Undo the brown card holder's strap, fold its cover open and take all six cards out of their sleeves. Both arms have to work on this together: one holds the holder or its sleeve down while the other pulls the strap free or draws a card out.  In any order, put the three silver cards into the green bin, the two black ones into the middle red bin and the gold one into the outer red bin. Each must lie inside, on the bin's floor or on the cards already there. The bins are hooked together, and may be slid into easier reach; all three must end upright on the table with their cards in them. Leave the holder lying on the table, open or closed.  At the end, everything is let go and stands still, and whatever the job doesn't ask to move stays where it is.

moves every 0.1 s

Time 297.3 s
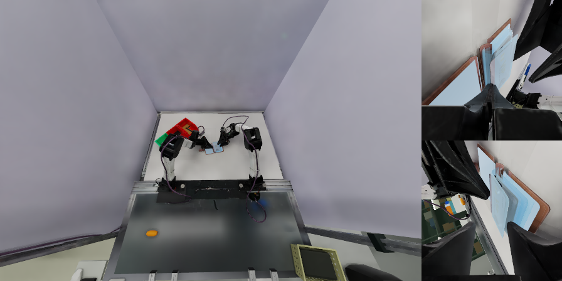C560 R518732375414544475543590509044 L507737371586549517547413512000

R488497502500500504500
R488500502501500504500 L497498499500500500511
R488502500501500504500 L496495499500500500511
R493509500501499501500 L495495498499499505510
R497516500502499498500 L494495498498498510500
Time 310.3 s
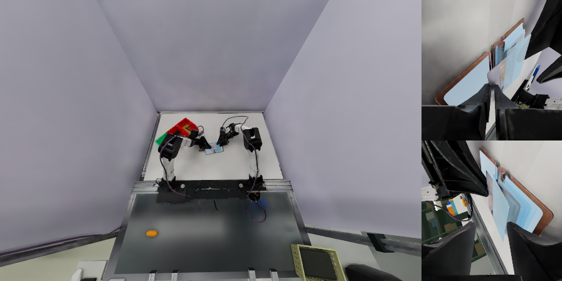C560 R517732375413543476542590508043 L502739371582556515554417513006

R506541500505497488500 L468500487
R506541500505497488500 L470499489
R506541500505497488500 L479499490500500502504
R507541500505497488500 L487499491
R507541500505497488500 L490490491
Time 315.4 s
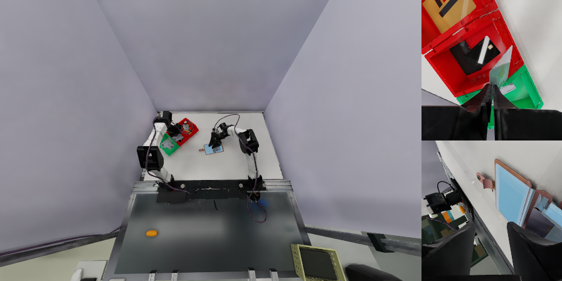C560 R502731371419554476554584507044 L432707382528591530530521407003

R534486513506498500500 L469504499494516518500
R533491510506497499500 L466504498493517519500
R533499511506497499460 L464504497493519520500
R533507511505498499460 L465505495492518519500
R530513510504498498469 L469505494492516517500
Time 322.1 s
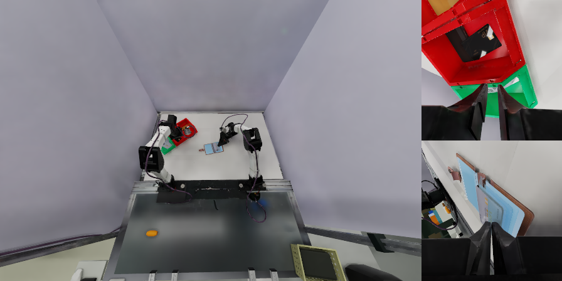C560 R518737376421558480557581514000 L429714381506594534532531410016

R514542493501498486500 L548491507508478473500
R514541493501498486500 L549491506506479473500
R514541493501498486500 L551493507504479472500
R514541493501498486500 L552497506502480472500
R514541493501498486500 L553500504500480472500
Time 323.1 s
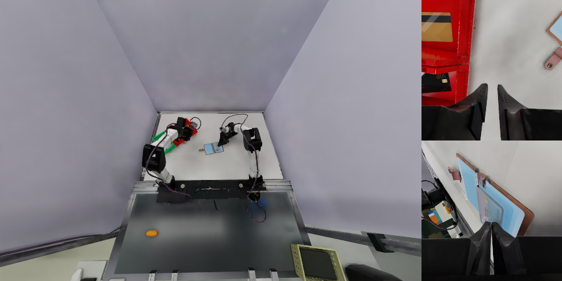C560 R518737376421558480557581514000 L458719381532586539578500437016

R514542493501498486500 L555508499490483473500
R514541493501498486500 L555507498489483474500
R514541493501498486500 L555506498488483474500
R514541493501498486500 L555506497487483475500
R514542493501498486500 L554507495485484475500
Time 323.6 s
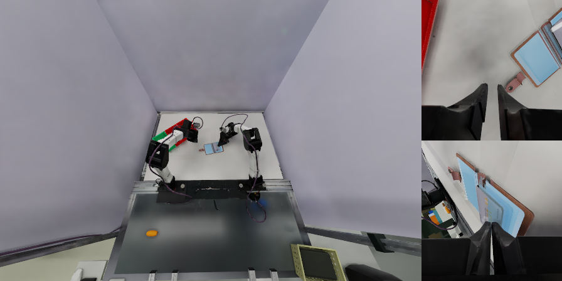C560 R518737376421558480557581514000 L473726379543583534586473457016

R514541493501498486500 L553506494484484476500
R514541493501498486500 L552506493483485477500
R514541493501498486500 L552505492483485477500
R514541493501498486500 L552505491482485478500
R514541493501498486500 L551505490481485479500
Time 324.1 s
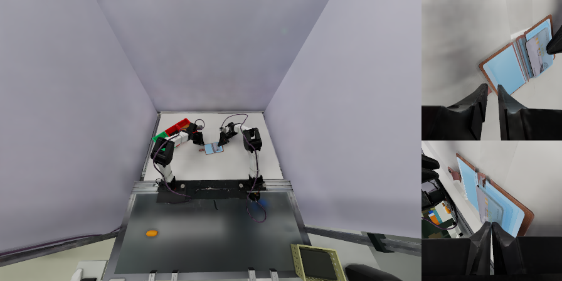C560 R518737376421558480557581514000 L487733375553581526585450483016

R514541493501498486500 L540500494487490483500
R514541493501498486500 L536498494487491484500
R514541493501498486500 L533497494488492485500
R514541493501498486500 L533498493488492486500
R514541493501498486500 L528497493491495489500
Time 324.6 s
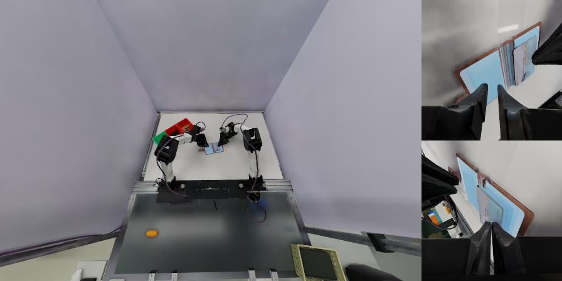C560 R518737376421558480557581514000 L496736373559578521579439502016

R514541493501498486500 L526496493491496490500
R514541493501498486500 L523494496493496490500
R514541493501498486500 L523495496493497490500
R514541493501498486500 L522495496494498490500
R514541493501498486500 L522495495494498491500
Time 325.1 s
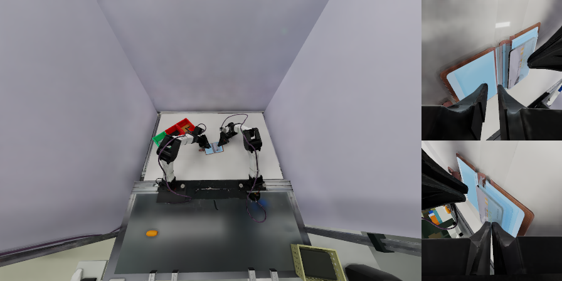C560 R518737376421558480557581514000 L500738371562577518576436513016

R514542493501498486500 L521495495494498491500
R514541493501498486500 L521495494494498491500
R514541493501498486500 L519495495496499492500
R514541493501498486500 L516494496497500493500
R514541493501498486500 L513493497498501494500
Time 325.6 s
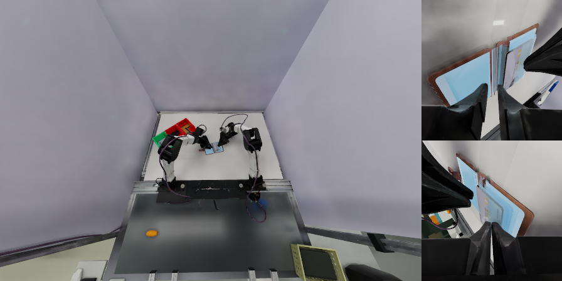C560 R518737376421558480557581514000 L503739371564575517573434519016

R514542493501498486500 L512493497499502494500
R514541493501498486500 L511493497499502495500
R514541493501498486500 L511493497499502495500
R514541493501498486500 L510494497500502495500
R514541493501498486500 L508495499500502496500
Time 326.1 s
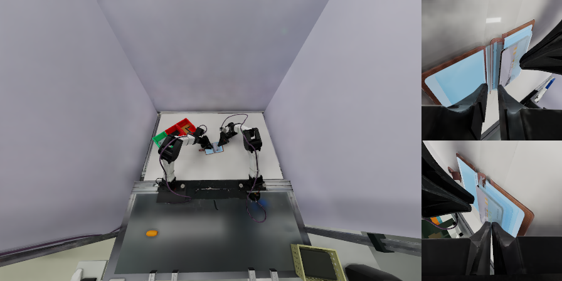C560 R518737376421558480557581514000 L505738370566573515571432519016

R514541493501498486500 L504496500
R514541493501498486500 L501498501
R514541493501498486500
R514541493501498486500
R514541493501498486500
R514542493501498486500
R514541493501498486500
R514541493501498486500 L502501502500500501494
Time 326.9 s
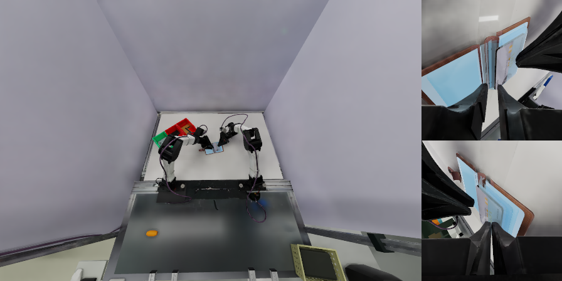C560 R518737376421558480557581514000 L506737369568572514570431518015

R514541493501498486500 L504503502500501501494
R514541493501498486500 L505503502500501501495
R514541493501498486500 L506504502
R514541493501498486500 L507504502
R514542493501498486500 L507502502
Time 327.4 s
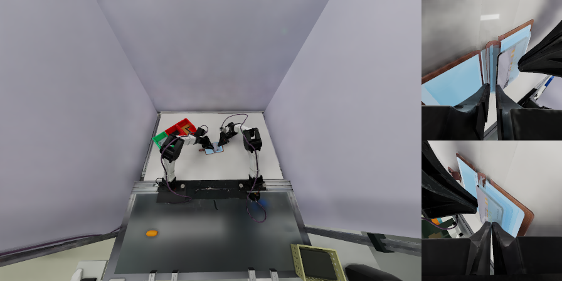C560 R518737376421558480557581514000 L508739370568573513570431518010

R514541493501498486500 L505501503
R514541493501498486500 L504498503
R514541493501498486500 L504497504
R514541493501498486500 L504497504
R514541493501498486500 L503497504
R514541493501498486500 L503498504
R514541493501498486500 L503498503
R514541493501498486500 L503498503
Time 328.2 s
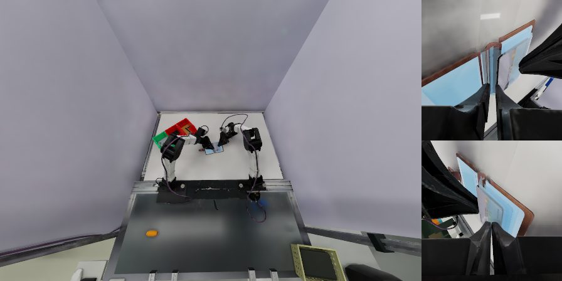C560 R518737376421558480557581514000 L508740370567573512571432518009

R514541493501498486500 L502498503
R514542493501498486500 L502498503
R514541493501498486500 L502498503
R514542493501498486500 L504496503502501499500
R514541493501498486500 L507494504
R514541493501498486500 L507495504
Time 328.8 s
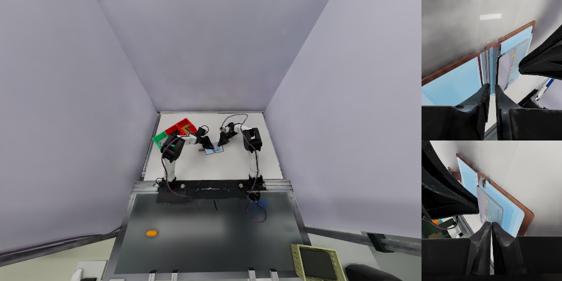C560 R518737376421558480557581514000 L508740370566574512572433519009

R514542493501498486500 L506495504503501498500
R514542493501498486500 L506495504503501497500
R514541493501498486500 L506495503503501497500
R514541493501498486500 L506495503503501497500
R513541493501498486500 L506495503503501497500
R513541493501498486500 L506495503503501497500
R514541493501498486500 L506495504503501497500
R514541493501498486500 L507493504504502497500
R514542493501499486500 L509491504504502497500
R514541493501498486500 L509491504504502497500
R514541493501498486500 L508492504504502497500
R514541493501498486500 L508492504504502496500
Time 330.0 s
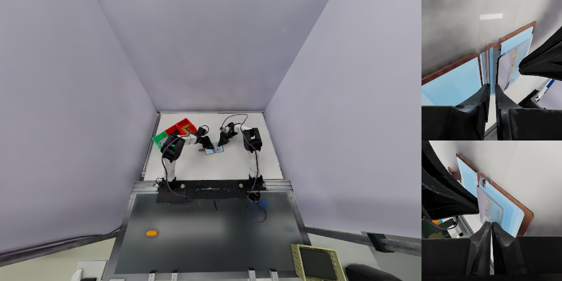C560 R518737376421558480557581514000 L508740370565575512572434519009

R514542493501498486500 L508491504504502496500
R514542493501498486500 L508491504504502496500
R514541493501498486500 L509492504504502496500
R513542493501498486500 L508492504504502496500
R513541493501498486500 L508491504504502496500
R514541493501498486500 L511490504505502496500
R514541493501498486500 L513488505505503495500
R514542493501498486500 L513488505505503495500
R514541493501498486500 L513488505505503495500
R514542493501498486500 L513488505505503495500
R514541493501498486500 L513488505505503495500
R514542493501498486500 L513488505505503495500
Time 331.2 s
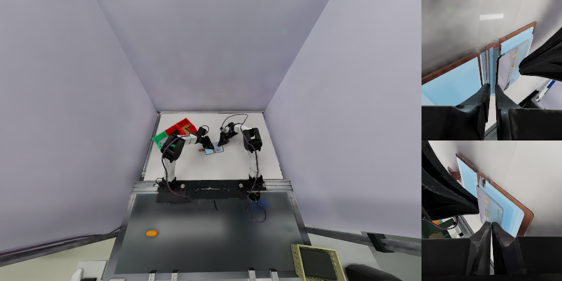C560 R518737376421558480557581514000 L508740370565575512573434519009

R514541493501498486500 L513488505505503494500
R514541493501498486500 L513488505505503494500
R513541493501498486500 L513488505505503494500
R513541493501498486500 L514486505506503494500
R514541493501498486500 L515485506506503493500
R514542493501498486500 L515485506506503493500
R514542493501498486500 L515485506506503493500
R514541493501498486500 L515485506506503493500
R514541493501498486500 L515485506506503493500
R514541493501498486500 L515485505506503493500
R514542493501498486500 L515485505506503493500
R514541493501498486500 L515485506506503493500
R514541493501498486500 L515485506506503493500
R513541493501498486500 L510487505506503494506
R514541493501498486500 L506488504505503494506
R514541493501498486500 L504489503505502494505
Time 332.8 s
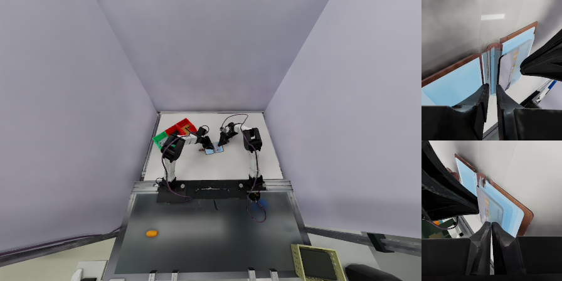C560 R518737376421558480557581513000 L508740370564576512573435519012

R514542493501498486500 L504488503504502494500
R514541493501498486500 L502490502504502494500
R514542493501498486500 L499491502504502494500
R514541493501498486500 L496492501503502495500
R513541493501498486500 L494493501503501495500
R513541493501498486500 L494493500503501495500
R514542493501498486500 L495493499503502495500
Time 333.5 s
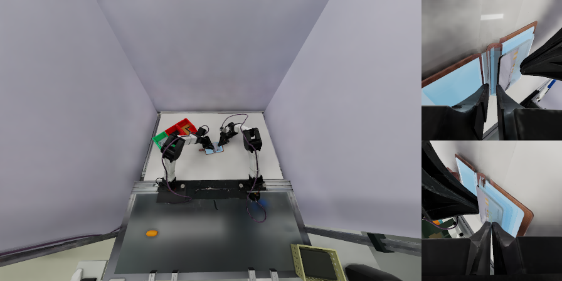C560 R518737376421558480557581513000 L508740370565575512572434519012

R514542493501498486500 L495493499502501496500
R514541493501498486500 L495493498502501497500
R514541493501498486500 L495493498502501497500
R514541493501498486500 L495493498502501497500
R514541493501498486500 L495493499502501497500
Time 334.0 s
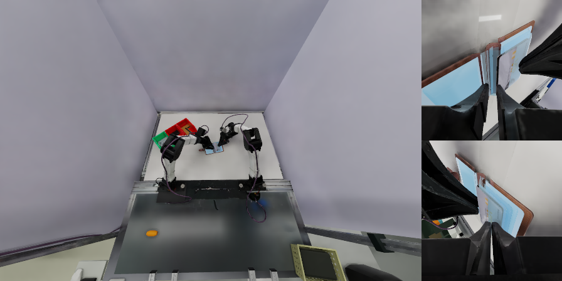C560 R518737376421558480557581513000 L508739370567573514571432517013

R513541493501498486500 L496494498
R514541493501498486500 L495498496
R514541493501498486500 L495503494497501501500
R514541493501498486500 L496506494497501502500
R513541493501498486500 L496506495497501502500
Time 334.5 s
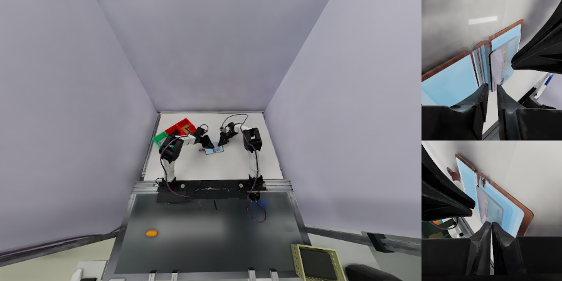C560 R518737376421558480557581513000 L508737370569571515569429515013

R514541493501498486500 L497505495497500502500
R514542493501498486500 L497505496497500502500
R514541493501498486500 L498504497
R513541493501498486500 L499503499
R514541493501498486500 L500502500
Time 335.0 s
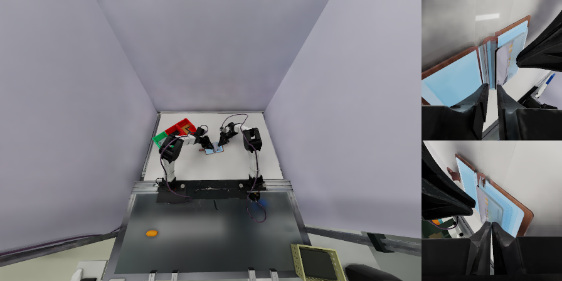C560 R518737376421558480557581513000 L507738369568572513570431516013

R514541493501498486500
R514541493501498486500 L501501502
R514542493501498486500 L501501502
R514541493501498486500 L501501502
R514541493501498486500 L501501502
R514541493501498486500 L501501502
R514541493501498486500 L501501502
R514541493501498486500
R513542493501498486500
R513542493501498486500 L503502502
R514541493501498486500 L506502503
R514541493501498486500 L508503504501501500500
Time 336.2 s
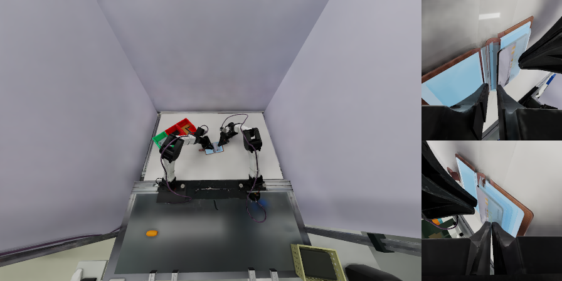C560 R518737376421558480557581513000 L507739369568573512571431517013

R514541493501498486500 L510502503
R514541493501498486500 L508501502
R514541493501498486500 L506500500
R514542493501498486500 L505499500
R514542493501498486500 L505498500
R513541493501498486500 L505498500
R514541493501498486500 L505498500
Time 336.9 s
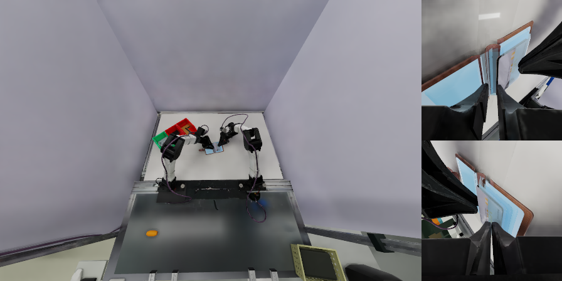C560 R518737376421558480557581513000 L508739370568573512571431517013

R514541493501498486500 L505499500
R514541493501498486500 L503499501
R513541493501498486500 L501499502
R513542493501498486500 L500500503
R514541493501498486500 L499500502
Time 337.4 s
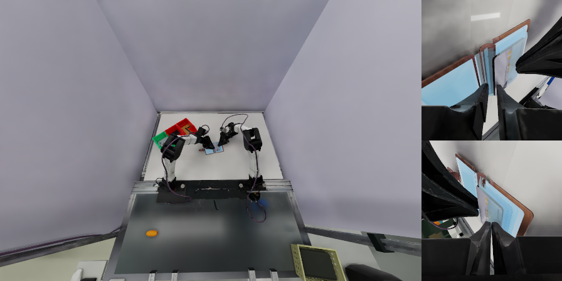C560 R518737376421558480557581513000 L509739370568572512571431515013

R514541493501498486500
R514542493501498486500
R514542493501498486500
R514541493501498486500
R514541493501498486500 L501500500
R514541493501498486500 L503500500500501500500
R514541493501498486500 L503500500
R514542493501498486500 L502501500
R513541493501498486500 L501502499
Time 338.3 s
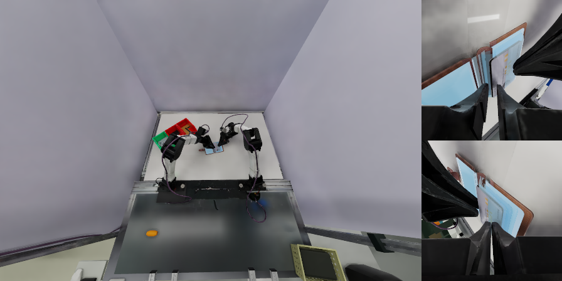C560 R518737376421558480557581513000 L509739371568572513570431515013

R514541493501498486500 L501502498
R514542493501498486500 L501502498
R514541493501498486500 L501501498
R513541493501498486500 L501501498
R514541493501498486500 L501501498
R514542493501498486500
R514542493501498486500
R514541493501498486500
R514541493501498486500
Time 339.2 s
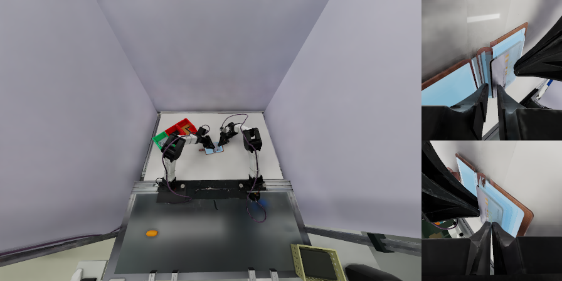C560 R518737376421558480557581513000 L510739371568572513571431515013

R514541493501498486500 L499500499499500500487
R514541493501498486500 L499500499499500500487
R513541493501498486500 L499500499499500500493
R514542493501498486500 L498501499
R514542493501498486500 L499501499
R514542493501498486500 L499501499
R513541493501498486500 L499501499
R513541493501498486500 L499501499
R514542493501498486500 L499501499
R514542493501498486500
R514542493501498486500
R514541493501498486500
R514541493501498486500
R514542493501498486500 L499501498
R514541493501498486500
R514541493501498486500
R514541493501498486500
R513541493501498486500
R513541493501498486500
R514541493501498486500
R514541493501498486500
R514541493501498486500
R514541493501498486500
R514541493501498486500
R514541493501498486500
R513541493501498486500
R514541493501498486500
R514541493501498486500 L497500498
R514541493501498486500 L495500498
R514541493501498486500 L493499497
R514541493501498486500 L491499496
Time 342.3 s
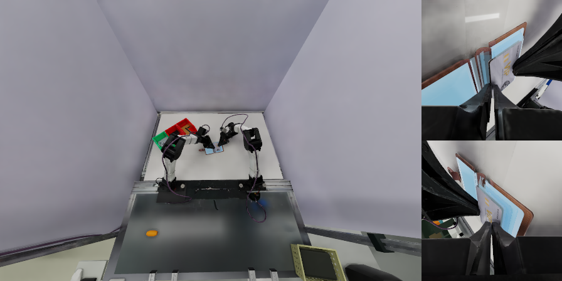C560 R518737376421558480557581513000 L510739371569572513570430515005

R514541493501498486500 L488499495
R514541493501498486500 L485499495
R514541493501498486500 L483499494
R514541493501498486500 L480499494
R513541493501498486500 L480499494
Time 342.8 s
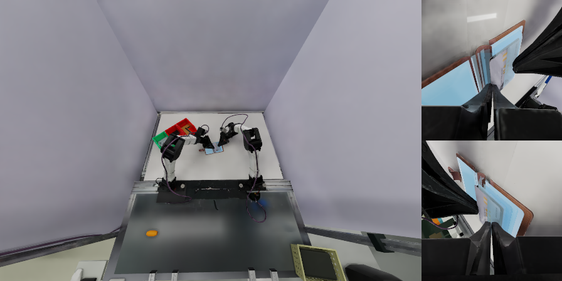C560 R518737376421558480556581513000 L509738370570570513568428514002

R514541493501498486500 L479500494
R514541493501498486500 L479500495500500503500
R514542493502498486500 L480500495500500503500
R514542493501498486500 L482501496500500503499
R514542493501498486500 L485501497500500503499
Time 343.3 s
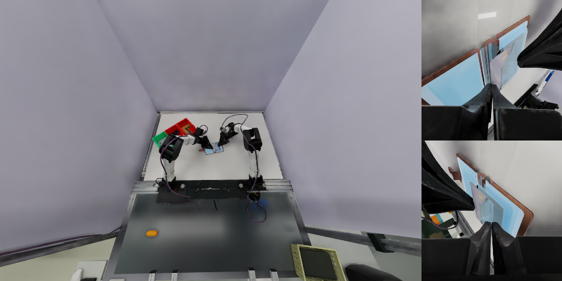C560 R518737376421558480556582513000 L506738369571570512568428514002

R514542493502498486500 L487501498500500503499
R514542493502498486500 L488501498500500504499
R514542493501498486500 L488501498500500504499
R514542493501498486500 L490501498500500503499
R514542493502498486500 L492501499
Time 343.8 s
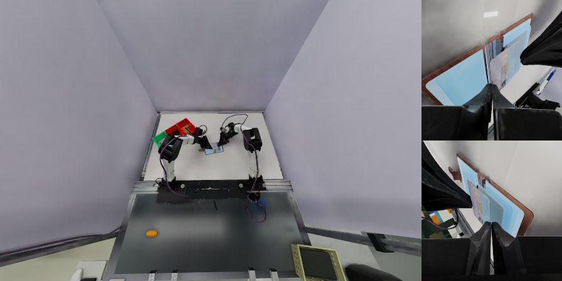C560 R518737376421558480556582513000 L504738369570570512569429514002

R514542493502498486500 L494501499
R514542493501498486500 L496501500
R514542493501498485500 L498501500
R514542493502498485500
R514542493501498486500
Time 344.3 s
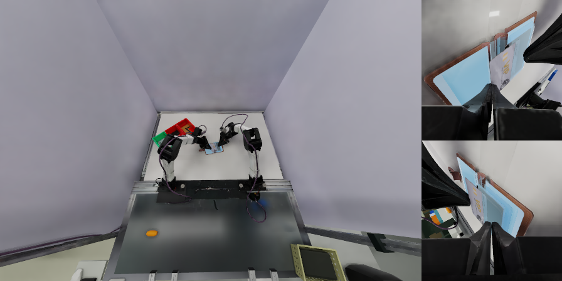C560 R518737376421558480556582513000 L503738369569571511570430514002

R514542493501498486500
R514542493501498486500
R514542493502498486500
R514542493502498486500
R514542493501498486500
R514542493501498486500 L501501501500499500514
R514542493501498486500 L501500501500500500513
R514541493501498486500 L501500501500500500511
R514541493502498486500 L503498502
R513541493502498486500 L503498503
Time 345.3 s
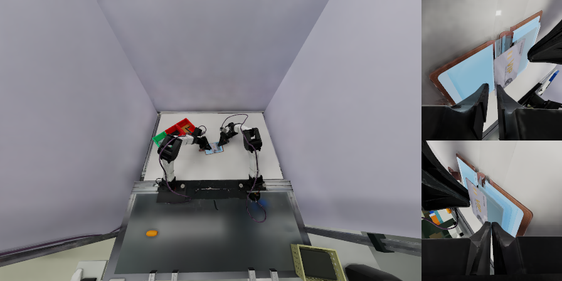C560 R518737376421558480556581513000 L502739368568573511571431516013

R513541493501498486500 L503498503
R514541493501498486500 L504499503503499493500
R514541494502498486500 L505500503504499487500
R514541493502498486500 L506501503505498481500
R514541493501498486500 L507502503505497478500
R514541493501498486500 L507502503504498483500
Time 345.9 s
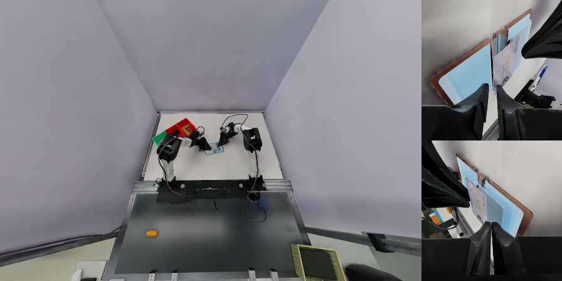C560 R518737376421558480556581513000 L503739368578561515559421513013

R514541493501498486500 L507502504502499489500
R514541493502498486500 L506503504501500494500
R514541493502498486500 L504503503500500496500
R514541493501498486500 L503504502500499497500
R514541493501498486500 L503504502500499497500
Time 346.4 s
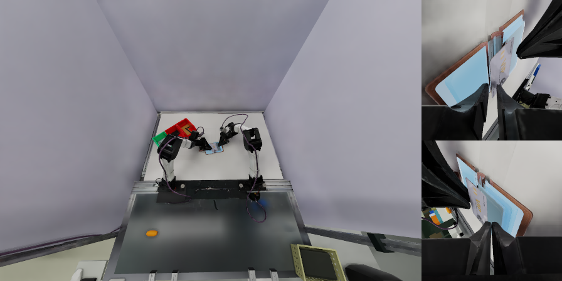C560 R518737376421558480556581513000 L504738368581556516554417512013

R514541493501498486500 L502503502
R513541493502498486500 L501503501
R514541493502498486500 L499503500
R514541493501498486500 L499503500
R514541494502498486500 L498503499
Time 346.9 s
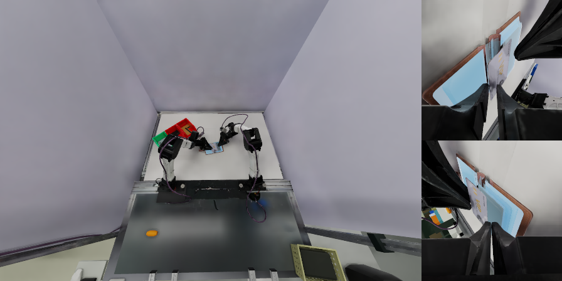C560 R518737376421558480556581513000 L505738369583553517552416512013

R514541493501498486500 L498503499
R514541493501498486500 L498503499
R514541493502498486500 L499503499499500501495
R513541493501498486500 L499503499499500501495
R513542493501498486500 L499502499499500501493
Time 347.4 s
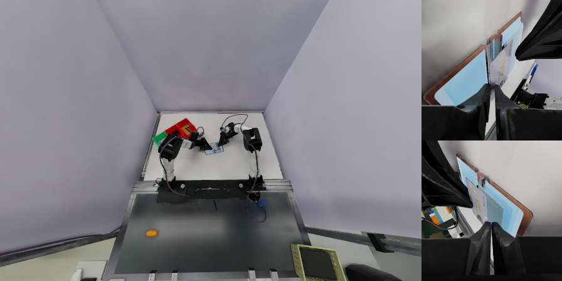C560 R518737376421558480556581513000 L505739369583553517552415512006

R514541493502498486500 L499501499499500501495
R514541493501498486500 L499501499499500501495
R514541493502498486500 L499501499
R514541493502498486500 L499501499
R514541493501498486500 L499501499499500501504
R514541493501498486500 L495500499
R514541493502498486500 L491499498
R514541493502498486500 L486499497
R514541493501498486500 L481499496
R514541493502498486500 L476499494
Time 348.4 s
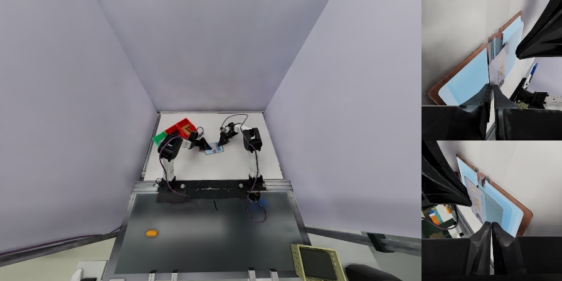C560 R518737376421558480556582513000 L503739368583553516551415512005

R514541493502498486500 L475498494
R514541493502498486500 L480499495
R514541493502498486500 L487498496
R514542493502498486500 L495496497
R514541493502498486500 L495487497
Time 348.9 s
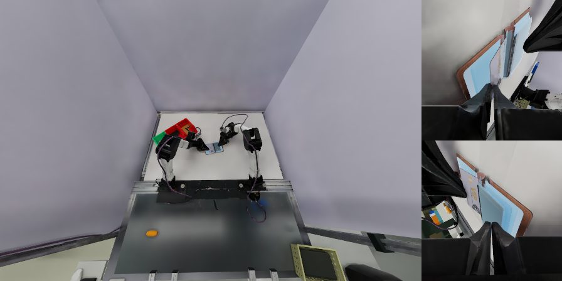C560 R518737376421558480556582513000 L498739368583554516552416513004

R514542493502498486500 L493478497
R514541493502498486500 L494478498501500500504
R514541493502498486500 L496481500
R514541493502498486500 L499484502503500498500
R514542493502498486500 L501485503504501497500
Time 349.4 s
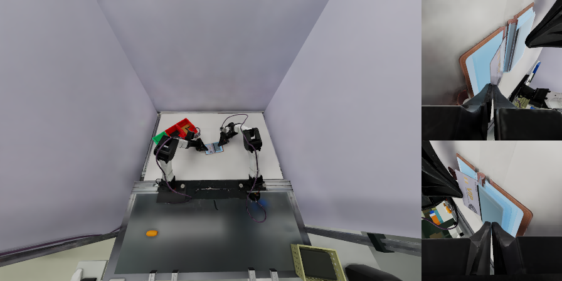C560 R518737376421558480556582513000 L496738366581557515555418516003

R514542493502498485500 L501485503504501497500
R514541493502498486500 L501485504504500497500
R514542493501498486500 L501485504504500497500
R514541494502498486500 L502486504504500497500
R514541493502498485500 L503487505504501496500
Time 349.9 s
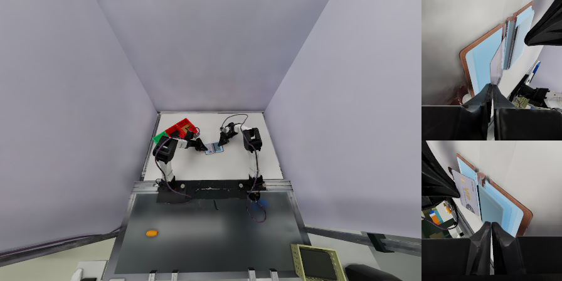C560 R518737376421558480556582513000 L495737366580557515555418516003

R514542493502498485500 L504489505504501497500
R514541494502498486500 L504492504503501497500
R515541494502499486500 L504494504503501497500
R515541494502498486500 L504494503502501497500
R514542493502498485500 L504495502502501498500
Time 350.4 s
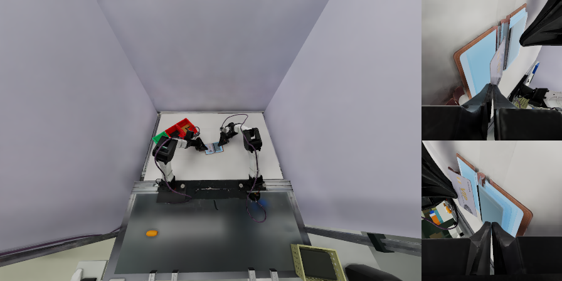C560 R518737376421558480556582513000 L495735367581556517554417514003

R514541493502498485500 L503496501
R514541493502498486500 L502497500
R515542494502498486500 L502497500
R514542494502498486500 L502498500
R514541493502498485500 L501498500
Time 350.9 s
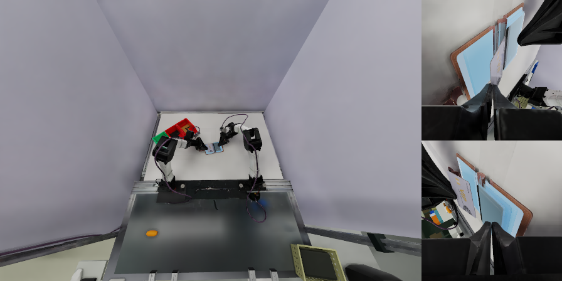C560 R518737376421558480556582513000 L496735367582555517554417513003

R514542493502498485500 L501498501
R514542494502498486500
R515541494502499486500
R515542494502498485500
R514542493502498485500
R514541493502498486500
R514541494502498486500
R515542494502499485500 L498485500
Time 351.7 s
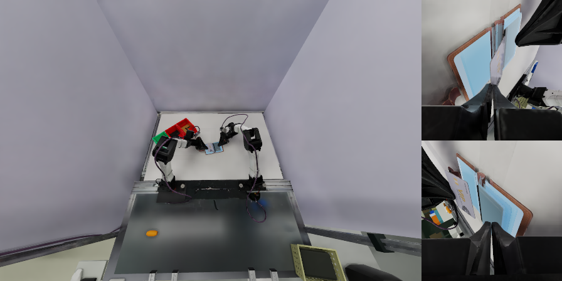C560 R518737376421558480556582513000 L496734367582555517553416513003

R514541493502498485500 L496470501
R514541494502498486500 L491467506507502504500
R514542494502498486500 L484472509513504508500
R515541494502498486500 L476488511517505513500
R514541493502498486500 L470501512519504517500
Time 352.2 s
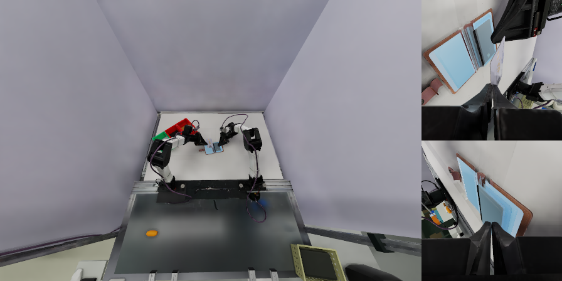C560 R518737376421558480556582513000 L494720370581554521556417499003

R514541493502498485500 L466506514520504519500
R514542493502498485500 L464504516521505520500
R514542494502498486500 L462501518522506521500
R515541494502499486500 L461500518522506523500
R514541494502498486500 L459501515521507524500
